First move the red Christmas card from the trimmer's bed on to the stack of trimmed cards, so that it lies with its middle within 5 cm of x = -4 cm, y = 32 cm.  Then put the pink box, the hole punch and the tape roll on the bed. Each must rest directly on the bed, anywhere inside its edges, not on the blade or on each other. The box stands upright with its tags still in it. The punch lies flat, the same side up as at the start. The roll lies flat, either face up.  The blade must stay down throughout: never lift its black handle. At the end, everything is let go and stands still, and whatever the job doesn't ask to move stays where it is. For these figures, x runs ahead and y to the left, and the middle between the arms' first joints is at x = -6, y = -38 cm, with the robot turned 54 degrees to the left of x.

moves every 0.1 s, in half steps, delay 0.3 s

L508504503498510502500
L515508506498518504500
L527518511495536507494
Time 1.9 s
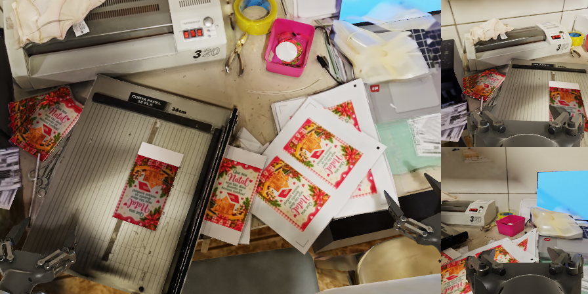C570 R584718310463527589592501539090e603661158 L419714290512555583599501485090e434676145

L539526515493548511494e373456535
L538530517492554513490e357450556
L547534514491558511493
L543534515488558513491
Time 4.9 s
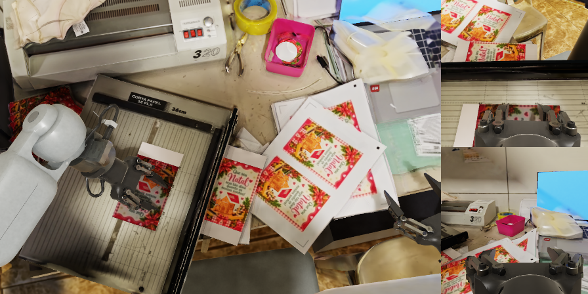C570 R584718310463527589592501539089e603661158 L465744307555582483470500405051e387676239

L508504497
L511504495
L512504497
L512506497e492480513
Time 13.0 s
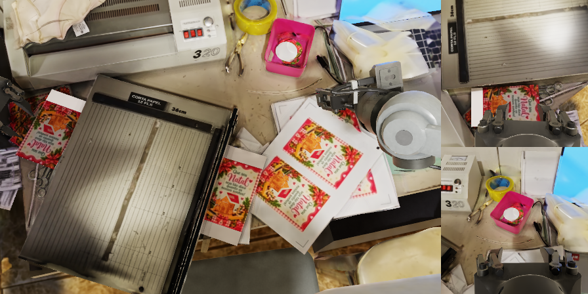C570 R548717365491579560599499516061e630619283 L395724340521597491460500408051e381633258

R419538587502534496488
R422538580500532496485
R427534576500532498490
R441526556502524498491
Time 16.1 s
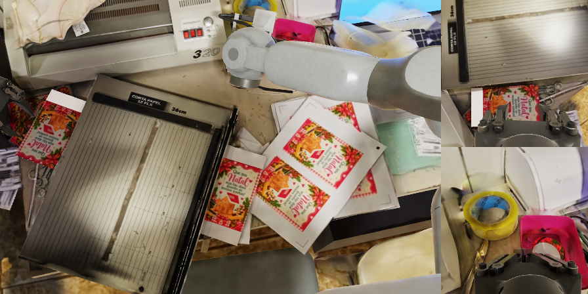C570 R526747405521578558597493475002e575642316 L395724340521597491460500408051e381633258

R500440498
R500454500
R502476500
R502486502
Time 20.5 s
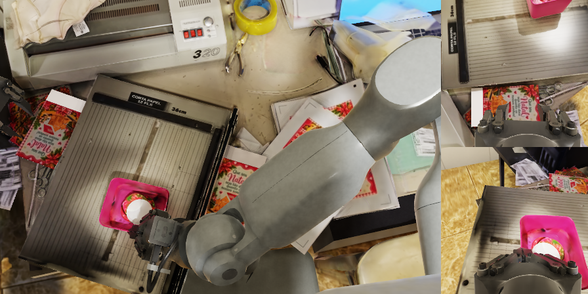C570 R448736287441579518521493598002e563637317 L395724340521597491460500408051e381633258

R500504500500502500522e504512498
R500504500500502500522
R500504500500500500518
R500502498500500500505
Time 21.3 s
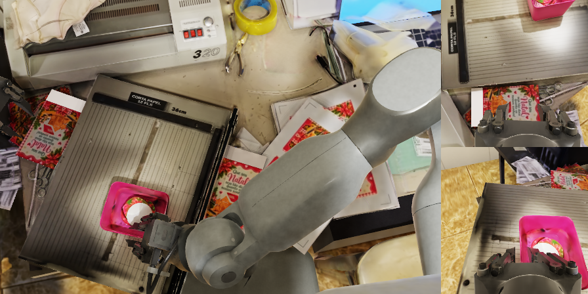C570 R448737287441579519522493597023e564642317 L395724340521597491460500408051e381633258

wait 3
R506484497
R513466495
R531438512500506502500e554484500
R549422532500512502500e577476497
R558448569500528504506
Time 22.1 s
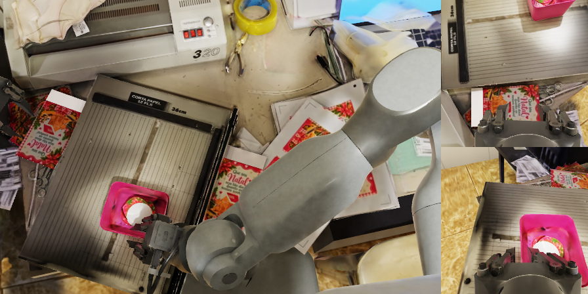C570 R450735286442579518522493597023e566641317 L395724340521597491460500408051e381633258

R558478603504538504506
R561502614502542504509
R562508610500542504506
R563510612502542502508
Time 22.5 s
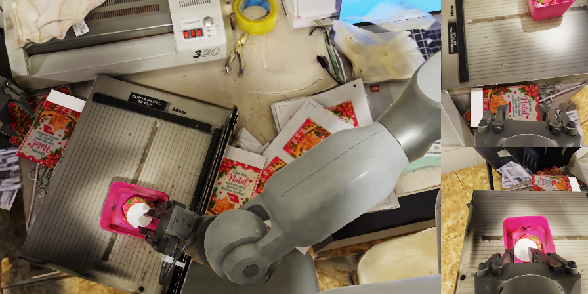C570 R460726297444578529538493592028e578638316 L395724340521597491460500408051e381633258

R561508614502542502505
R559508612500542504507
R561506614502542504505
R561506614502542502508
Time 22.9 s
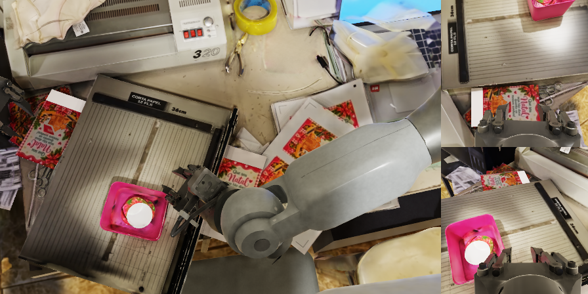C570 R471727318452576544562494578037e587640314 L395724340521597491460500408051e381633258

R561508612502542502506
R559508614502542504508
R561510612502542504505
R559516612502542504508
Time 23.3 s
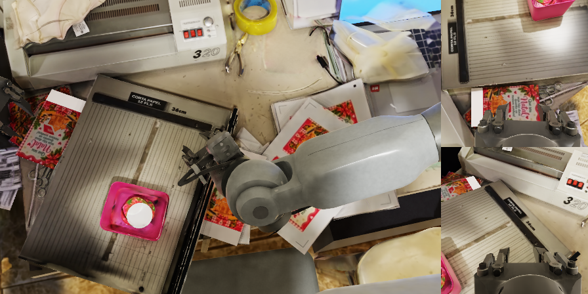C570 R482729337464575555580495560044e592642312 L395724340521597491460500408051e381633258

R555524611502544504505
R550540609500544502500
R539550601500542502500
R531560592502540504500
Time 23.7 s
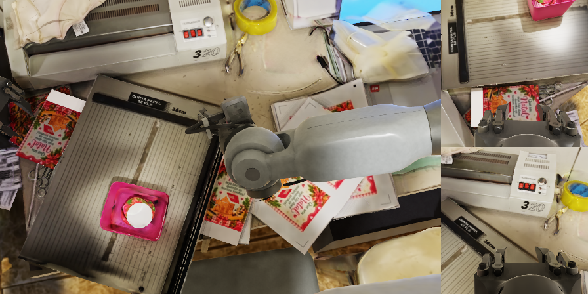C570 R495732362482574565595498530054e592646311 L395724340521597491460500408051e381633258

R524566583502538504500
R516554556500528502500
R506538537500518502500
R500516518500508500500
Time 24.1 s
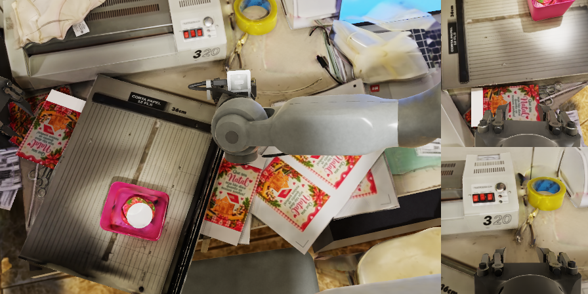C570 R503743381499573568600500501054e585652312 L395724340521597491460500408051e381633258

R499506508e490496503
hold
R500496504
R499494506
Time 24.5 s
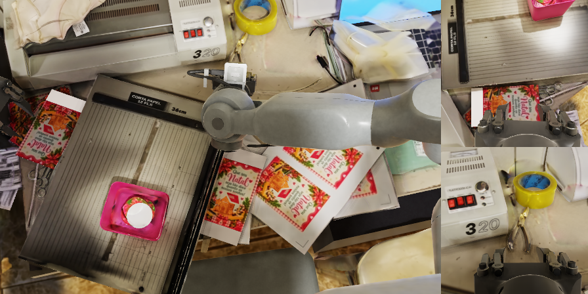C570 R504749385505573568600500493054e580656312 L395724340521597491460500408051e381633258

R500496504
R500496504
hold
hold
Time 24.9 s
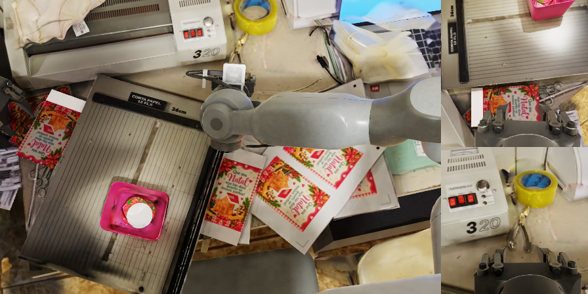C570 R504748385505573568600500493054e579656313 L395724340521597491460500408051e381633258

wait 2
R502504504
R501508508
R501508508
R499510506
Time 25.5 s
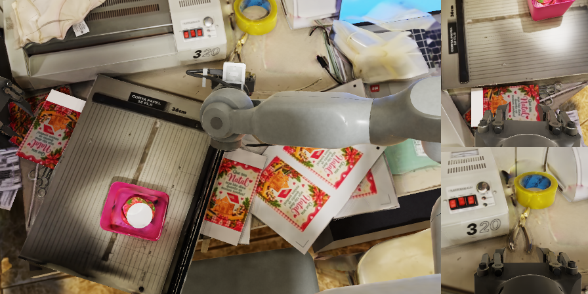C570 R504748386504573568600500493054e579656313 L395724340521597491460500408051e381633258

R499514506
R502512504
R502512504
R499512506
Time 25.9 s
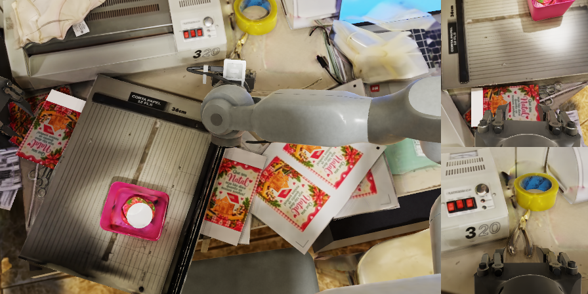C570 R504749388504573568600500493054e578656313 L395724340521597491460500408051e381633258

R502512504
R502512504
R501514506
R499512506
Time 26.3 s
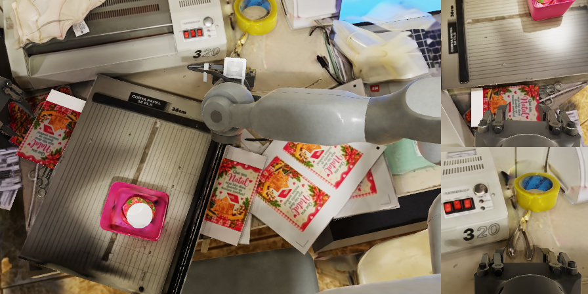C570 R504750390504573568600500493054e578657312 L395724340521597491460500408051e381633258

R500512504
R499514506
R502514504
R502512504
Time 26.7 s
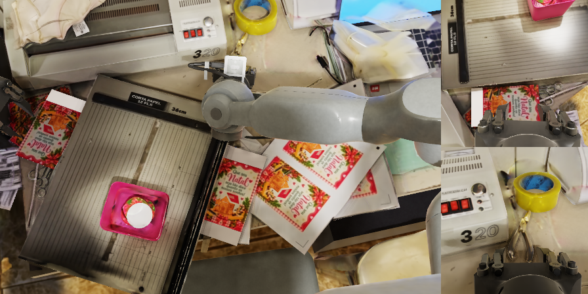C570 R504752392504573568600500493054e577657312 L395724340521597491460500408051e381633258

R499514506498502500500
R500512504
R500512504
R497512506
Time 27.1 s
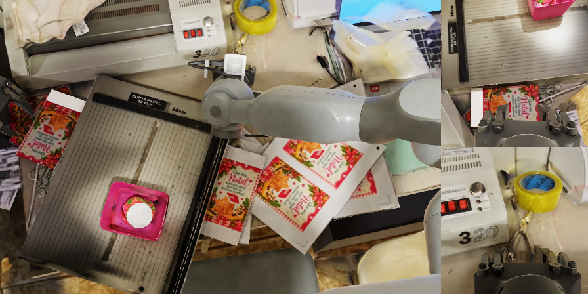C570 R504754394505573568600500493054e576658312 L395724340521597491460500408051e381633258

R499510506
R500510500e503514494
R498510498e503516494
R501514494
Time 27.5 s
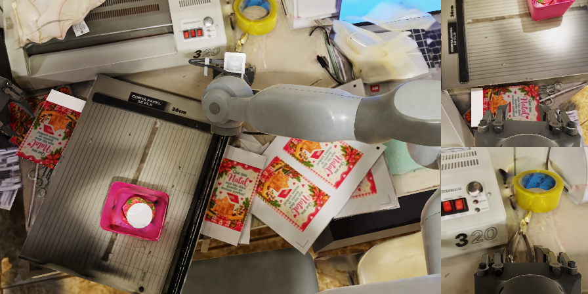C570 R504755395505573568600500492054e575659312 L395724340521597491460500408051e381633258

R504514496
R500512498
R500512498
R498512498
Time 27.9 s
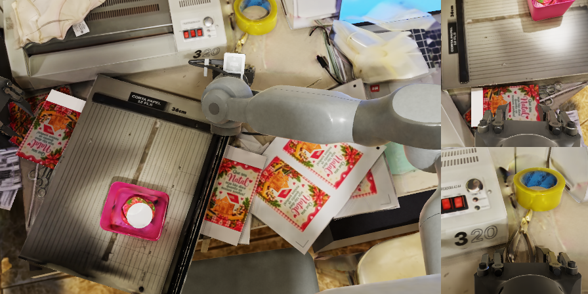C570 R504757395505573568600500492054e574661312 L395724340521597491460500408051e381633258

R498514498
R500500500
R500500500
hold
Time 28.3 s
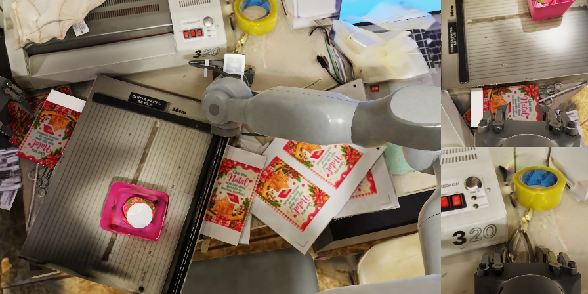C570 R504757396505573568600500492054e574662311 L395724340521597491460500408051e381633258

hold
R500502498502500500460
R500502498502500500460
R500502498500500500460
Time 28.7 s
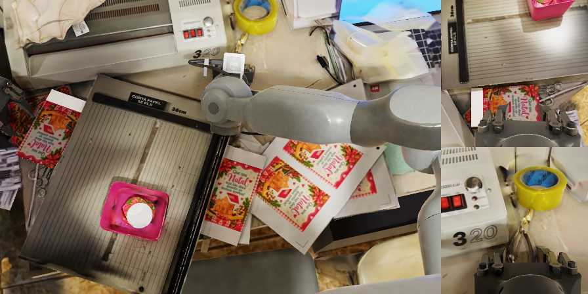C570 R504757396505573568600500492054e574662311 L395724340521597491460500408051e381633258

R500504496498500500468
R500504496498500500468
R500504496500500500468
R501490490
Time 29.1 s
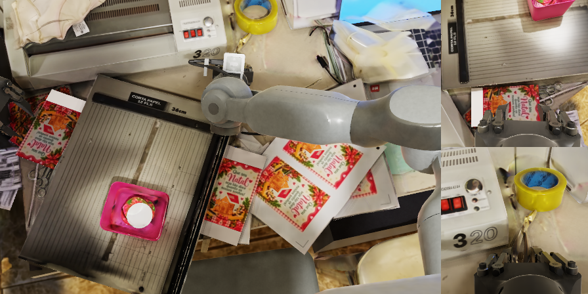C570 R504757396505573569600500492032e574662311 L395724340521597491460500408051e381633258

R504478482
R505454474
R505430474
R502436482
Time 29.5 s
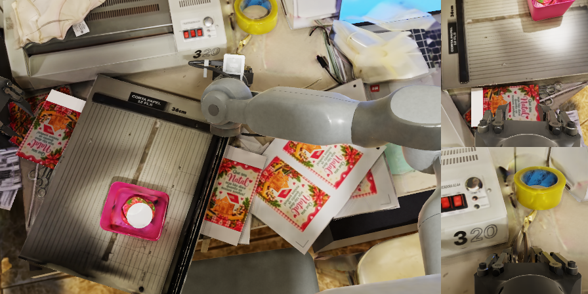C570 R504757393505574567600500492032e575661312 L395724340521597491460500408051e381633258

R501448490
R502470498
R499482506
R499488510
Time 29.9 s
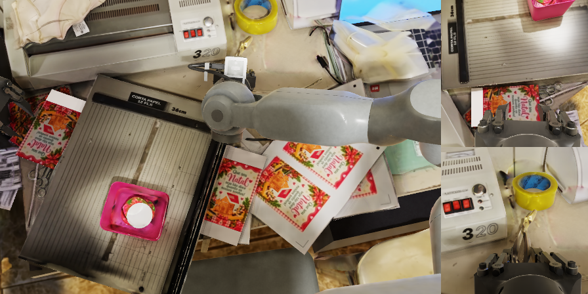C570 R505748388505574567600500492032e579657312 L395724340521597491460500408051e381633258

R499490508
R499490508
R499488508
R501490508
R501494506
hold
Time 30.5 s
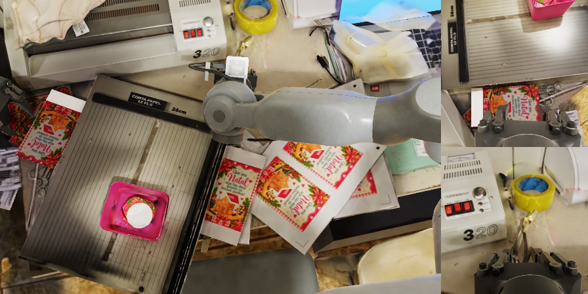C570 R505746388505573568600500492032e580656312 L395724340521597491460500408051e381633258

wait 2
R495488491500490500490
R492476481500482500490
R486454462500464500490
R482440450500450500490
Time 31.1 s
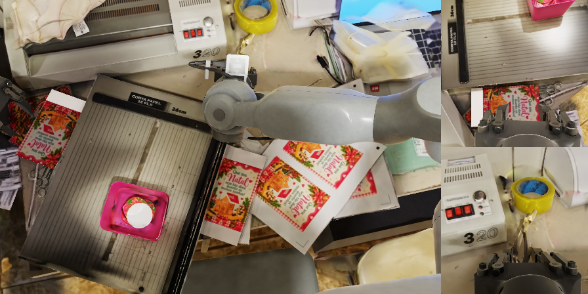C570 R505745388504573568600500493032e582655312 L395724340521597491460500408051e381633258

R481440439500444500490
R481450435500444498490
R472474426500442498490
R465490423500442500490
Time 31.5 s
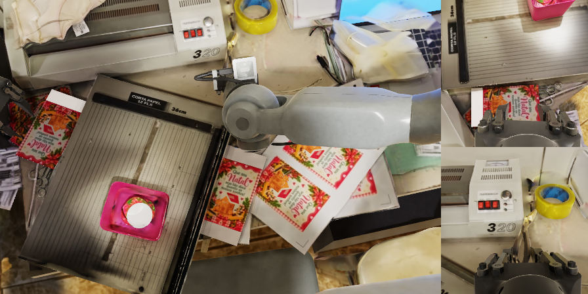C570 R499734379481573566596501527032e594647310 L395724340521597491460500408051e381633258

R461510419498442498490
R457518418498444498490
R453522416500442498490
R454524414500442498490
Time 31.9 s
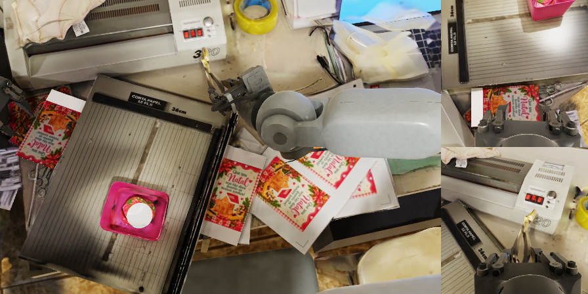C570 R490731363455573552576500565032e605640307 L395724340521597491460500408051e381633258

R457526418498444498490
R456528424498444498490
R465540441500468498490
R473552455500490500490
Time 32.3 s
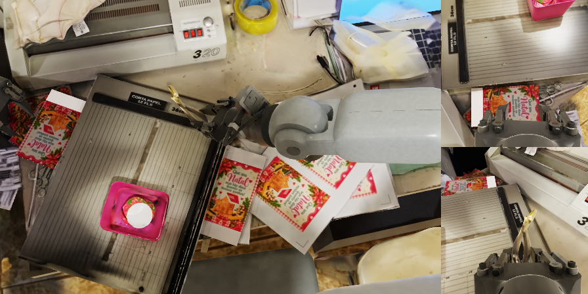C570 R479735345438573529542501591032e605638306 L395724340521597491460500408051e381633258

R481552459
R489544471
R495532489
R499528494
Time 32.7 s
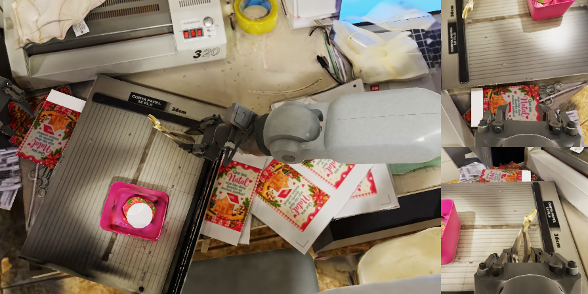C570 R473741337434572520529500596032e602639308 L395724340521597491460500408051e381633258

R500520496
R501510494
R499506494500500498530
R499504494500500498530
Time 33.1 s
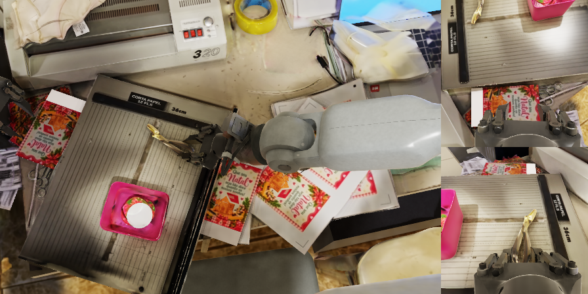C570 R473747335434573520529500596032e600642309 L395724340521597491460500408051e381633258

R499504492498498500526
R499504492498498500509
R500504498
hold
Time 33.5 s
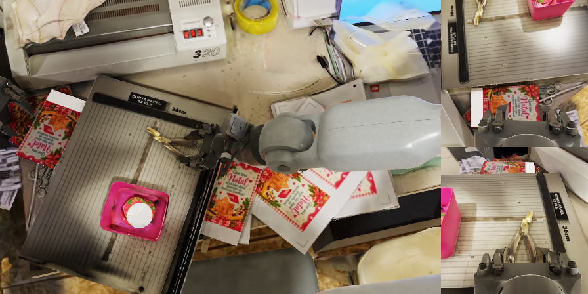C570 R472747335434573519529500596060e599642309 L395724340521597491460500408051e381633258

hold
hold
hold
hold
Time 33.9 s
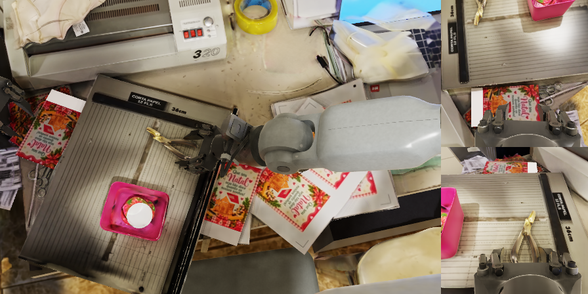C570 R472747335434573519528500596061e600641309 L395724340521597491460500408051e381633258

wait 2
R506482499
R512464497
R526428505
R535404512
R546420558504514502495
R551448597504526504495
R555478615502530502492
